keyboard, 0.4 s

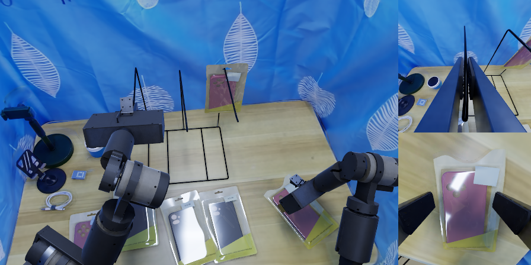R 278 828 352, -11 98 17, 85 0 53, 85. L -164 574 485, -7 49 87, 100 0 8, 4. Camera 867, 0 81 58, 100 0 0

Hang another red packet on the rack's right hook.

R> a1 f19 L> x4
